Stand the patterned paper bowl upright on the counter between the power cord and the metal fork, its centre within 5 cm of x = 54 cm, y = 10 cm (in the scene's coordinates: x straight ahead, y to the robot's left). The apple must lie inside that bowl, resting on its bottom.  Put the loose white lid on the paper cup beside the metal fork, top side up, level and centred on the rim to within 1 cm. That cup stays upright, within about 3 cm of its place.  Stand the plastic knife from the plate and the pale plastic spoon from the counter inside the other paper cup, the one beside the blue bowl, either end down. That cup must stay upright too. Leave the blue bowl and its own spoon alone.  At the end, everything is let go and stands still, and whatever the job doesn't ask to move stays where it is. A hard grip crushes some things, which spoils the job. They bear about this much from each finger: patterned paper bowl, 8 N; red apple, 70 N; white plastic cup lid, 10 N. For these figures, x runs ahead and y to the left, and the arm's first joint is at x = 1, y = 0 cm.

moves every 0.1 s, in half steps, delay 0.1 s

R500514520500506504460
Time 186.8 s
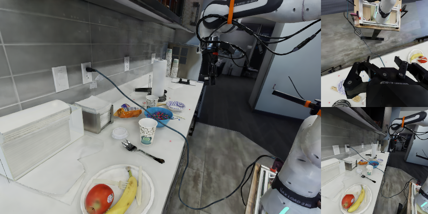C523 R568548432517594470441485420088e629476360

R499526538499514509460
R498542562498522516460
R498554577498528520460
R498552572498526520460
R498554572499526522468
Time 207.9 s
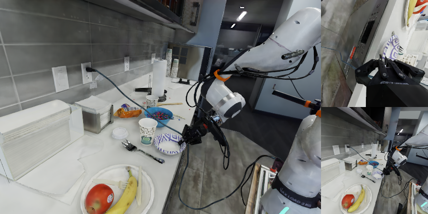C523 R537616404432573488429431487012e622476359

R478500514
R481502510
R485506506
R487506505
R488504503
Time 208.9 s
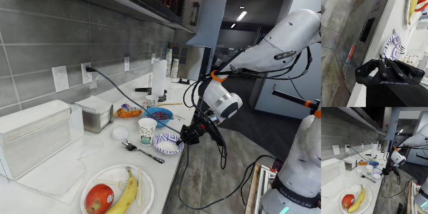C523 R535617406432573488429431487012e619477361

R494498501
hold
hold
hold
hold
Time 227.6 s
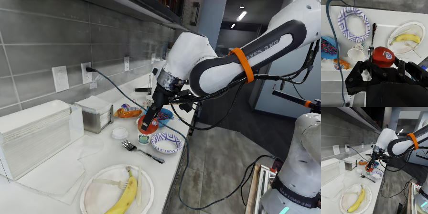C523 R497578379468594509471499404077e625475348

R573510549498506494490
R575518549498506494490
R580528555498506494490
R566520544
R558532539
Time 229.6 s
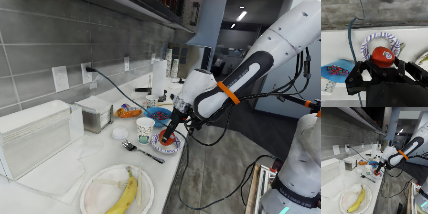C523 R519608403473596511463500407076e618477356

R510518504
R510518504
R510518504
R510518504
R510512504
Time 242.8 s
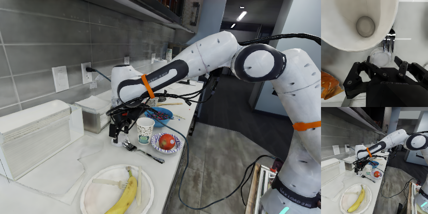C523 R466617406501600498465498406088e573510375

R487512510505504502500
R487512510504504500500
R489510509504504500500
R488510507504504500500
R487508505
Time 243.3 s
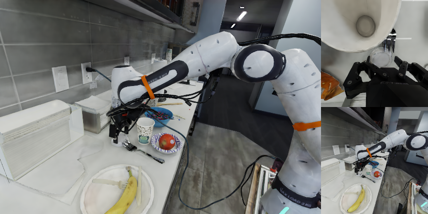C523 R465618407501600498465499407088e573510375

R488504503
R491500504
R493498505
R496498506
R500498504
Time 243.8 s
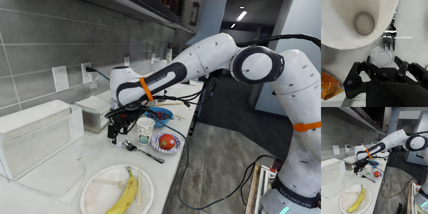C523 R464619407500600499463500407088e572511375

hold
R504500500
R506500498
R506500498
R506500498
R506498498
R504498498
R504498498
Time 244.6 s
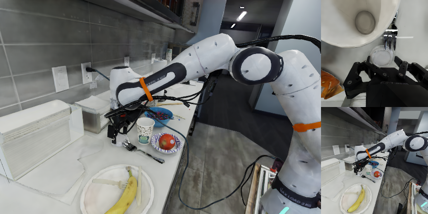C523 R464619408500600500464500407088e571511375

hold
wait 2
R502500499500500500494
R502504499500500500494
R500506500500500500495
R501508497
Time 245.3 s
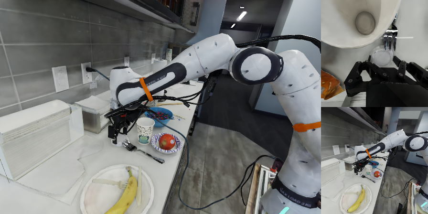C523 R464619408501600500464500407082e571511375

R501512497
R501514497
R499516498
R499518498
R499518498
R497520499
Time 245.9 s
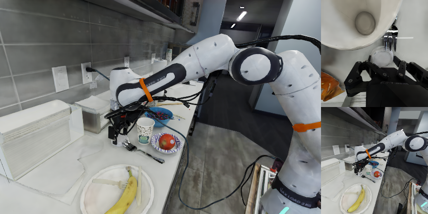C523 R464620407501600500464500407082e571512375

R497522499
R497524499
R497526499
R497528499
R497532499
R497534499
R497536499
R497540499
R497538499
R497538499
R497538499
R497538499
R497538499
R497538499
R497538499
R497538499
R493532503
R487524505
R484518509
R479510511
R479504511
R477496512
R478490514
R476484515
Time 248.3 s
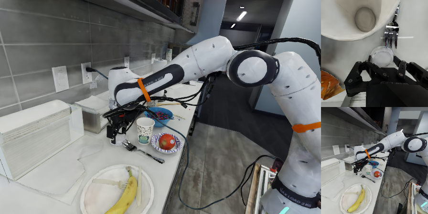C523 R462620409501600500463500407082e570514375

R479476511
R482472510
R485452506
R489432505
R492402501
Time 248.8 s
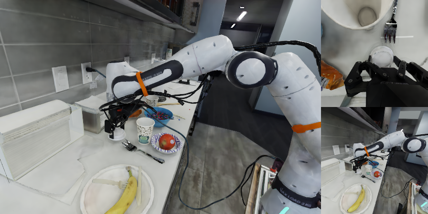C523 R459613411501600500463500407082e570514375

R497376497
R507360497
R517354499
R544388505
R561426511
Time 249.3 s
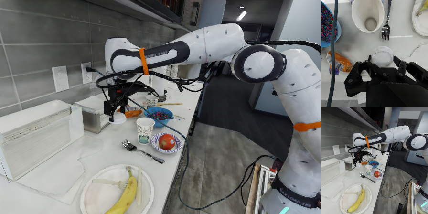C523 R460590412501600502462502408082e573509374

R573462514494496502500
R572486511494496501500
R568496506494496501500
R556500500494494502500
R547502498495494504500
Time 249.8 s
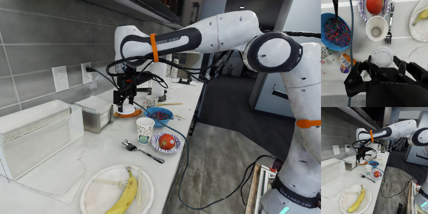C523 R470581416503600502461503408082e580501374

R540504496496494506500
R533504497495494509500
R530504498495494509500
R528502499495496509500
R528502499497496508500
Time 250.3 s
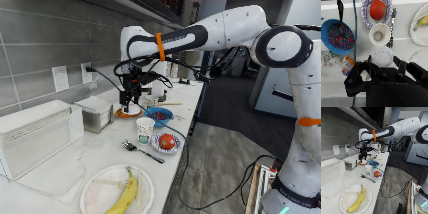C523 R475581417503600501462503408082e584497373

R525502498497496508500
R518502497496494506500
R513502495496494506500
R507502495495494509500
R505504496495494509500
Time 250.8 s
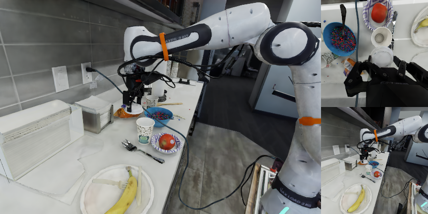C523 R478581417504600502461503408082e586495372

R505504496495496509500
R505502496497496508500
R506502498498496505500
R505500496
R503500497
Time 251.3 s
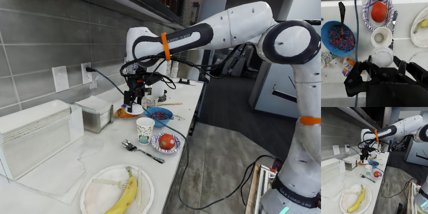C523 R479581417501600500463500407082e588493372

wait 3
R496502502
R496502502
R496502502
R496502502
R496502502
R496502502
R496502502
R496500502
R496502502
R496500502
R496500502
R496500502
R496500502
R518506492
R540510481
R562516472
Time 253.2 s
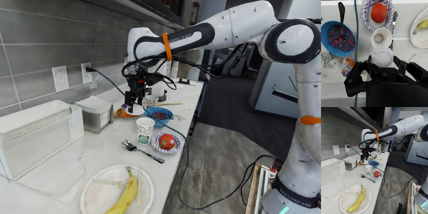C523 R480582416500600500464500407082e589492371

R578516465
R577508467
R572506470
R563508473
R552514478
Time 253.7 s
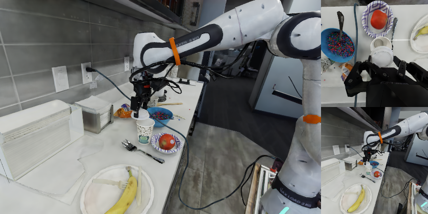C523 R487586413501600500464500407082e594488369

R542518482
R533520486
R527518491
R523514492
R520512491
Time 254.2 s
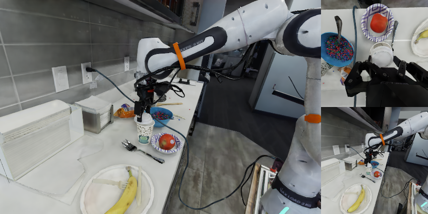C523 R491590411501600500464501407082e596487368

R518512492
R517512493
R517508493
R515506494
R515502494
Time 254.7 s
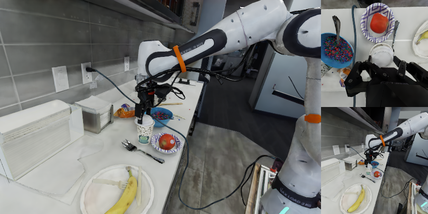C523 R491592411501600500464501407082e596487368

R515502494
R515502494
R515502494
R515502494
R515502494
R513502495
R508502494
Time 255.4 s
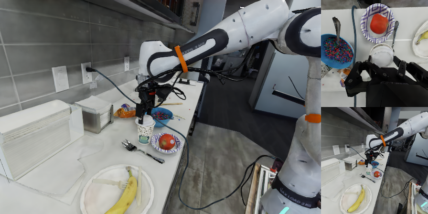C523 R492592411500600500463500407082e597486367

R503502497
hold
R496496500
R494496501
R494496501
R494496501
R494496501
R496496500
R496498502
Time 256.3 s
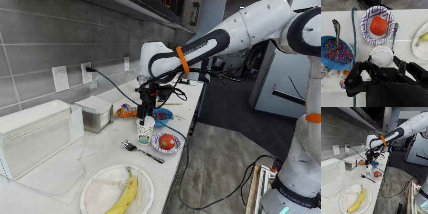C523 R494592410501600500464500407082e598486367

R497498503
R497498503
R496498502
R496498502
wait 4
R500502500500500500506
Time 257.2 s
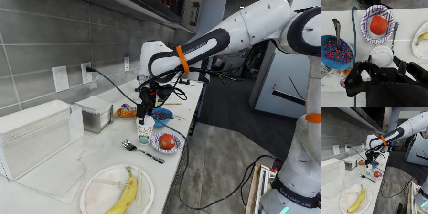C523 R493592410500600500464500407082e598486367

R500502500500500500506
R500502500500500500505
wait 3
R500474500
R499448498
R500434474500514496500
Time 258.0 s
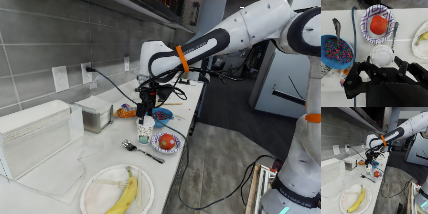C523 R493591411500600500464500407088e598486367

R502430449500528489500
R503450425502540484500
R501472410504546483500
R500490409505550481500
R503500414507552480500
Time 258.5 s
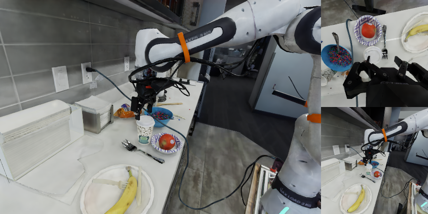C523 R491582400504600498448501415088e598485364

R502506423508552479500
R501512430510552478500
R498520434510552478500
R496526434510552478500
R496532434510552478500
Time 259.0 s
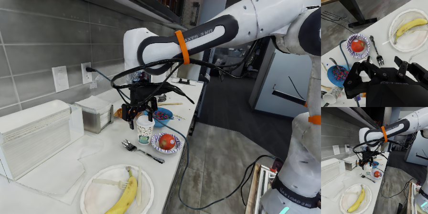C523 R491584383514599496424508435088e595486361

R496536434510554478500
R494540435510554478500
R494542435508552479500
R496530454506538484500
R495528458506536484500
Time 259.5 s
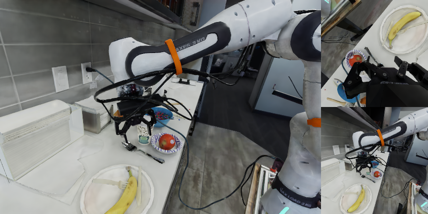C523 R490591370523597494410519461088e589490359

R498524464505534485500
R500522463505532485500
R499518468505526487500
R499516472506524489500
R501512476504522490500
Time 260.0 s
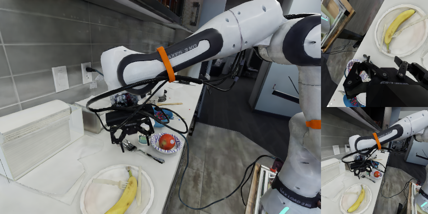C523 R489597364528596491406525477088e584493359

R501510478505520491500
R501508482505518491500
R501508482505516491500
R503510481505516491500
R504508483505514491500
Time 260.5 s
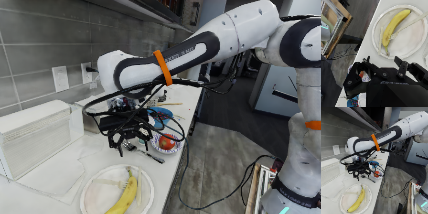C523 R489599360529595489405527486088e582494358

R503506488503510492500
R503502492503508492500
R503498497504506494500
R504498498504506494500
R504496498504506494500
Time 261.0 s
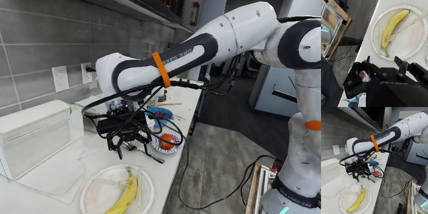C523 R488600358530595488405529488088e581495358

R506498498504506494500
R504498498503504497500
hold
hold
hold
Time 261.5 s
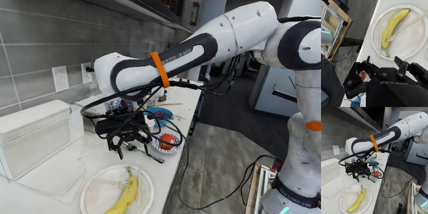C523 R489600358532594488405531491088e581495357

hold
hold
hold
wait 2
R508518492500498500460
R514538483500498500460
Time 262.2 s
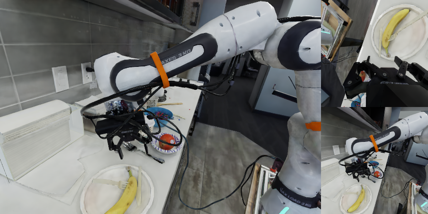C523 R489600358532594488405531491087e581496357

R519550479500498500460
R521558478501498502460
R515544485502498504460
R513538490502500504466
R510532493502500504476
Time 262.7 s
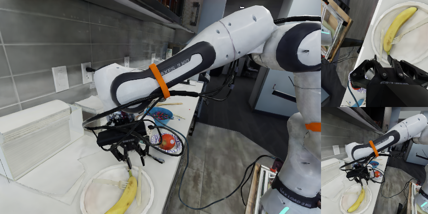C523 R492607355534593489406533490040e579497357

R507524497502500506486
R506524498
R506526498
R506526498
R506528498
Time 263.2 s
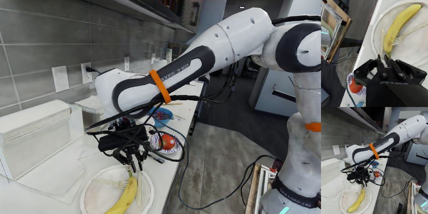C523 R493610355534593489406533490021e579497357

R506528499
R504528500
R504524500
R504518498
R503512501
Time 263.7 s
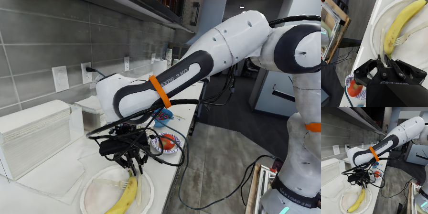C523 R493614354534593489406533490021e578498357

R502508499
R502506499
R502506499
R504506500
R507502501
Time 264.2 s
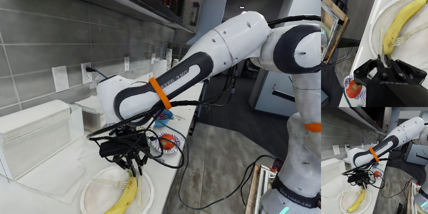C523 R493615354533594489406532490021e578498357

R507496501
R505492502
R503492501
R501494502
hold
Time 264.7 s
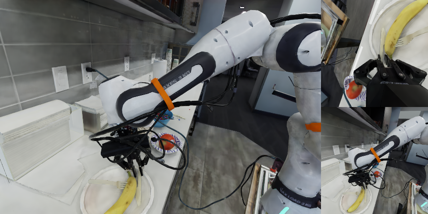C523 R493615354532594489405531490021e579497356

hold
hold
hold
hold
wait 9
R498502501499500498478
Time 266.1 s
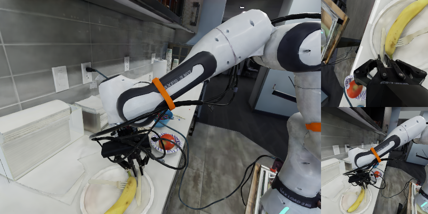C523 R494615354532594490405531490021e580496356

R498502501499500498478
R498500501499500498482
R498498501500500500490
R498498501500500500491
R498498501500500500491
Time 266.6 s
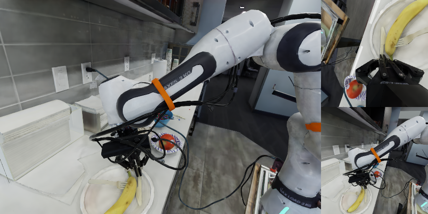C523 R494615354532594490406531490008e580496356

R498472501
R498444501
R501404506
R505372513503500501491
R509354535510500502491
R513348555517500504491
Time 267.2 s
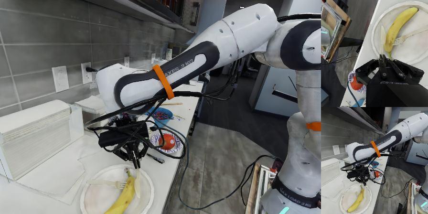C523 R492604356532594491405531490008e582494356

R515356572522500506491
R517366582525502507491
R518374588527502506491
R519378592527502508491
R518388599527500508491
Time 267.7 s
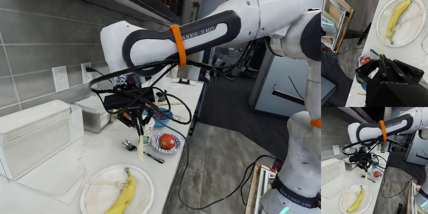C523 R492578371527596505404527495008e590488356

R517396606527500508491
R517418601525500507491
R516438595522500506491
R516452589519500505491
R514470559512498502491
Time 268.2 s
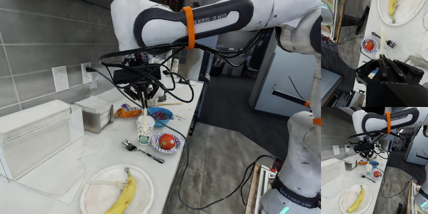C523 R493561391522595523403522501008e596485356

R511476561512496503491
R508478570515496505491
R507476584516494506491
R505482563511494506491
R507486567511494506491
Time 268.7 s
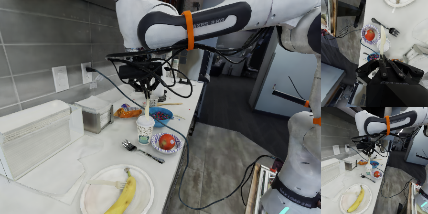C523 R494557405521592533402520505008e597484358

R507490573511492506491
R507492584514492507491
R510496563510492504491
R511504567510492504491
R508508570512492503491
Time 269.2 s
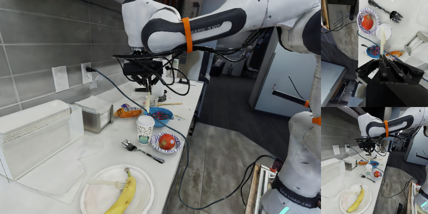C523 R494555419518589541402517508008e597484359

R509510583515492505491
R508510564510492504491
R507512567510492504491
R506512571510492504491
R506514585513492505492
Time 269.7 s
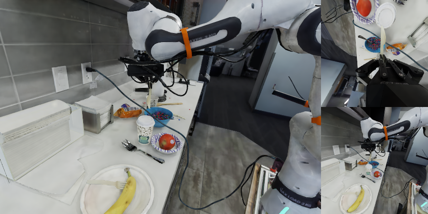C523 R494555433516585549401513508008e597485361

R506514565510494504492
R507514567510494504492
R504514570512494503492
R504512581515494505492
R505512563510496504492
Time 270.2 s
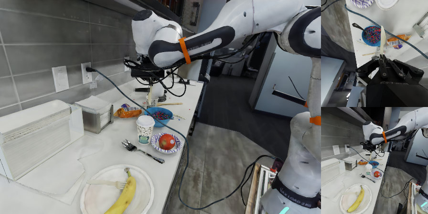C523 R495556448513581557401510508008e596486364

R504514566511496506492
R503512573514496507492
R503512584516496506492
R503512564510496504492
R502512566511496506492
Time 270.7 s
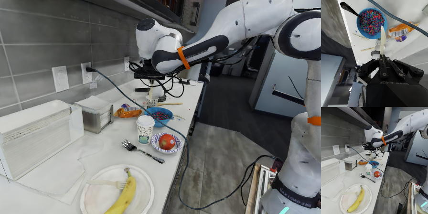C523 R496557463511576564401507509008e595487367

R499508570513496505492
R498506572514496507492
R498506566513496505492
R495504559510496504492
R492502549510496504492
